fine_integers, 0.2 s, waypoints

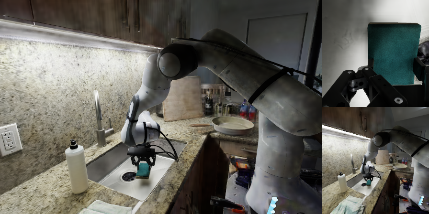R 565 -141 -97, 1 1 -100, 94 35 1, 60. Camera 125 546 476, 42 -87 -25, -90 -43 -2
56504,-14131,-9701,17946,25743,158,5989

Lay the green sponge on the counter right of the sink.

56001,-14051,-9000,18144,25713,74,2020
